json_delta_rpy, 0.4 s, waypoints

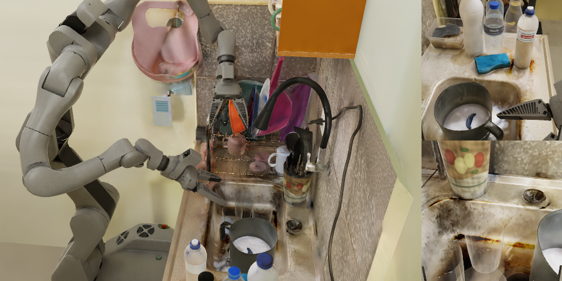R 462 -134 221, 80 17 -58, 21 -98 0, 116. L 480 -40 442, 10 -76 -64, -99 -13 0, 119. Camera 553 -1302 1246, -9 82 -56, 99 11 0

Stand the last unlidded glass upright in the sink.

{"right": {"position": {"x": -16.2, "y": -2.9, "z": 12.1}, "rotation": {"roll": 0.0, "pitch": 0.4, "yaw": 0.4}, "grip": 1.00}, "left": {"position": {"x": 0.2, "y": 0.1, "z": 0.0}, "rotation": {"roll": 0.0, "pitch": 0.0, "yaw": 0.1}}}
